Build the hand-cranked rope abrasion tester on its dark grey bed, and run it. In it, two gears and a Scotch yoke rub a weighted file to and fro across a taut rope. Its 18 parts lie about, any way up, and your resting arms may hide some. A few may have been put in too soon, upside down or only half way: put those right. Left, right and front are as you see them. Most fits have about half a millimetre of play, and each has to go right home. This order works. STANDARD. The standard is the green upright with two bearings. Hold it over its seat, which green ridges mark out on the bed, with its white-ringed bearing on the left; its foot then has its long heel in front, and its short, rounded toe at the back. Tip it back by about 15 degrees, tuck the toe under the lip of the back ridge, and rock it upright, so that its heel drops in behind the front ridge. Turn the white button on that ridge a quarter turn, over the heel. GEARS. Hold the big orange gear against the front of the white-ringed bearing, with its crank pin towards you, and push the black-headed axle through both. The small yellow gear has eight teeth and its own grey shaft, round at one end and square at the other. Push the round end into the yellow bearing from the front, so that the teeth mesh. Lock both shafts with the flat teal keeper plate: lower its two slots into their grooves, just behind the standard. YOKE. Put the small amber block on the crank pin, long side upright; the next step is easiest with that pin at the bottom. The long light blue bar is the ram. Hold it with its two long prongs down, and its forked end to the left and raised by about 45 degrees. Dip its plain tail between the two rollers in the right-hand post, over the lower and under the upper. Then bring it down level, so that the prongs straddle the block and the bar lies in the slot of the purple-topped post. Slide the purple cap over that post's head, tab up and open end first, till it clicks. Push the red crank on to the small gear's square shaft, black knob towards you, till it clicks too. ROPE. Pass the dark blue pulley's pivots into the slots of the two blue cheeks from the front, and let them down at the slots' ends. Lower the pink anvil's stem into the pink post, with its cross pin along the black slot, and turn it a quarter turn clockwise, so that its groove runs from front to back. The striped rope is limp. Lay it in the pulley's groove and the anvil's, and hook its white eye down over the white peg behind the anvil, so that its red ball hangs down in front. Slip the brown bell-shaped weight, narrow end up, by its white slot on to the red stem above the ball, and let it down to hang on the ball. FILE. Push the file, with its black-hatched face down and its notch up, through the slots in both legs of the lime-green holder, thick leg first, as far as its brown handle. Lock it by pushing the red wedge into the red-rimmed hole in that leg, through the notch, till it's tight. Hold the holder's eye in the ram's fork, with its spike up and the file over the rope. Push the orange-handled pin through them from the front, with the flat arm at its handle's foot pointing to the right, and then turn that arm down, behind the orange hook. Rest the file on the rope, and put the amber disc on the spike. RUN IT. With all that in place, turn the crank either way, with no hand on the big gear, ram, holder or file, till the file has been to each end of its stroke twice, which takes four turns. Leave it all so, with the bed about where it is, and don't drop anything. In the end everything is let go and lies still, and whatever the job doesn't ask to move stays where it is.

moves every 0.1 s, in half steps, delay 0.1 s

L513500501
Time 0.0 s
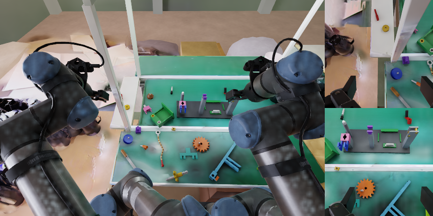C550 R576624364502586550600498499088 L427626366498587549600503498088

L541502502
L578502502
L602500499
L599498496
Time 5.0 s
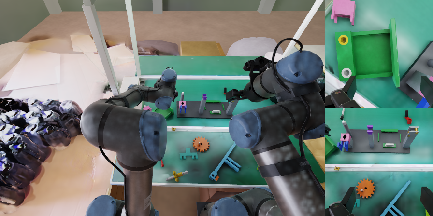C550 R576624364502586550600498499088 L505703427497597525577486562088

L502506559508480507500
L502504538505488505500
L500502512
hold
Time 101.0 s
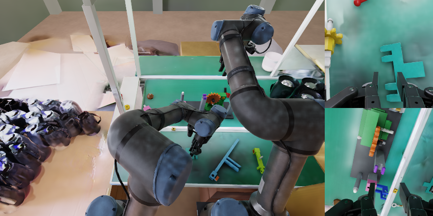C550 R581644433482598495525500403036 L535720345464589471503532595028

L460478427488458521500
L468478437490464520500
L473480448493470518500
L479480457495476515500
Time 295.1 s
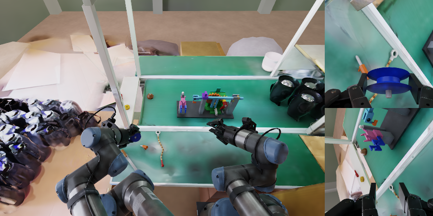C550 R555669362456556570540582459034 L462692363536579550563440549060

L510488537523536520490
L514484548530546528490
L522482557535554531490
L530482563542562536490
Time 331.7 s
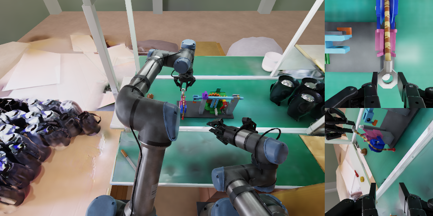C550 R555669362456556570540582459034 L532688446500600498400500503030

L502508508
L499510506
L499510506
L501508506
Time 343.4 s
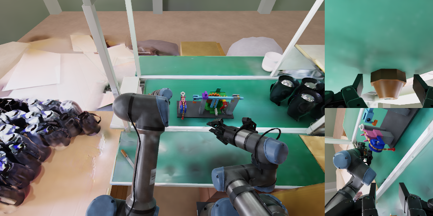C550 R555669362456556570540582459034 L473731474461570560416499446052

L498498502500500500460
L498500502500500500460
L498500502500500500460
L498498502502500500460
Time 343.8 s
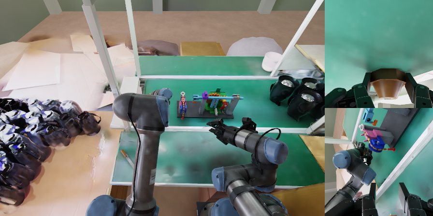C550 R555669362456556570540582459034 L472731475462570560416500446051

hold
hold
hold
hold
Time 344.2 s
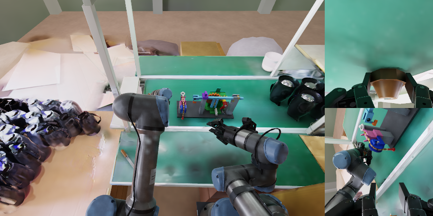C550 R555669362456556570540582459034 L472731475462570560416500446051

L500478500
L500452500
L502434491
L505434487
L511428465500502498490
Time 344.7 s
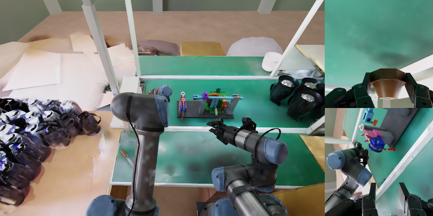C550 R555669362456556570540582459034 L472722473462571560416500446051

L516418452
L519410437
L519412435500502498490
L518414429
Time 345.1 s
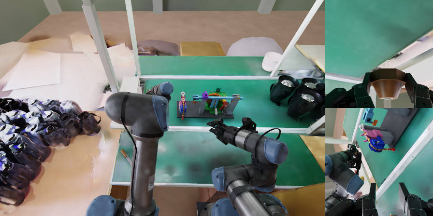C550 R555669362456556570540582459034 L475707462463572559415500447051

L515418427
L513446452
L506472478
L502494500
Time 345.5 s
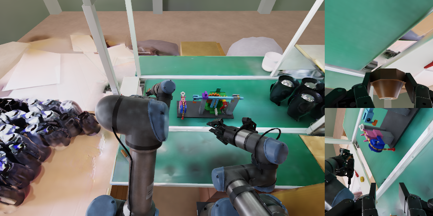C550 R555669362456556570540582459034 L477699454464572559415500448051

L502496500
L502494500
L502494500
L502496500
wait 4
R500500502500498498500
R500498508499496494500
R498494521498492488500
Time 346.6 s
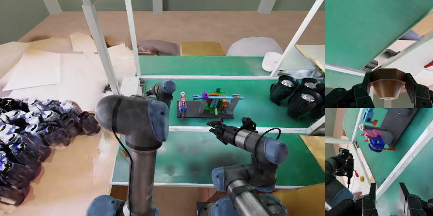C550 R555669362456557569542581459034 L477699454464572560415500448051

R498490531497488484500
R496488540498484480500
R498488547497480476500
R495486554496476472500
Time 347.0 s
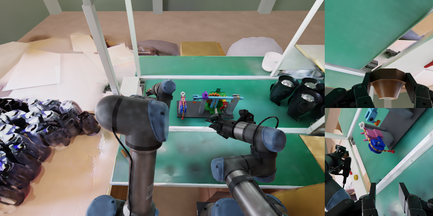C550 R554667369457563565554575463034 L477699454464572560415500448051

R496486560493470469500
R497486564493466469500
R496486568493462467500
R496486570493458469500
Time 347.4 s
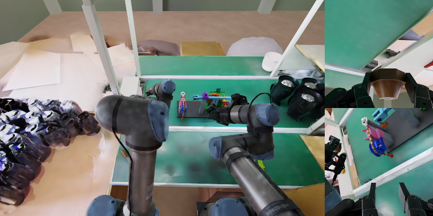C550 R553665380459574553575561473034 L477699454464572560415500448051

R498486570493454469500
R498488568492452471500
R499488566492450471500
R499488564490448473500
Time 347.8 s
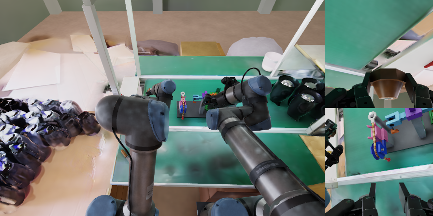C550 R553662392460584537590544495034 L477699454464572560415500448051

R501490561491446477500
R502492557490448482500
R503494553491448486500
R502494547491448488500
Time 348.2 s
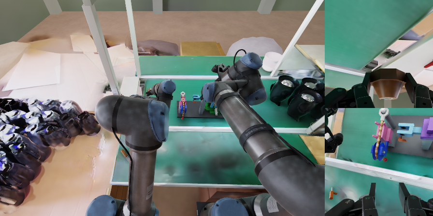C550 R553661403462591519591533524034 L477699454464572560415500448051

R503496542492450489500
R501496536491452494500
R503498534491456496500
R504498528491460498500
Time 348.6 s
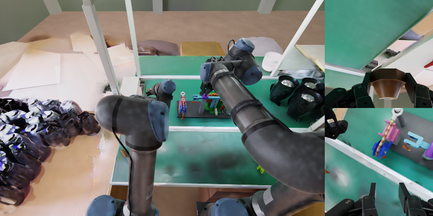C550 R553660410464593500580531551034 L477699454464572560415500448051

R503500524494466499500
R504500518494470501500
R503498514496476501500
R502498510496482501500
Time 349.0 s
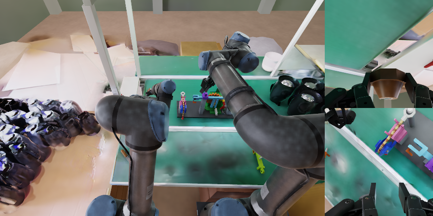C550 R554659413464593491570533563034 L477699454464572560415500448051

R501500506498490500500
hold
hold
hold
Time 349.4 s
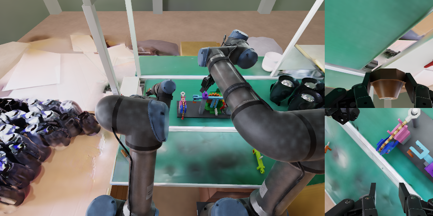C550 R554659414464593489567534566034 L477699454464572560415500448051

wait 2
L525496472498502500490
L585490400498504500490
L648482308496508501490
L668480246498510500490
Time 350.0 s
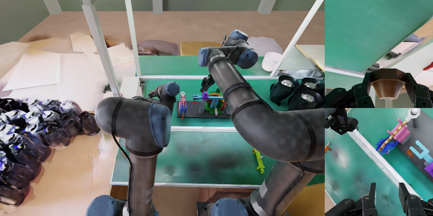C550 R554659414464593489567534566034 L494697432465572560413499450051

L602484325500506500490
L570490346502506502490
L539496394
L536498407
